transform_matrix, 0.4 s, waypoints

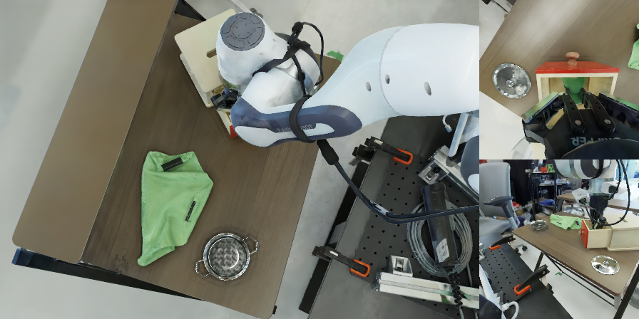R 662 -63 59, 0 0 -100, 57 82 0, 24. Camera 499 255 1102, 10 -19 -98, -89 -46 0
matrix: -0.819 0.573 0.003 0.662 0.573 0.819 0.004 -0.063 0.000 0.005 -1.000 0.059; gripper: 0.024

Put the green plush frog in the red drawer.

matrix: -0.817 0.576 0.002 0.661 0.576 0.817 0.000 -0.064 -0.002 0.001 -1.000 0.060; gripper: 0.004
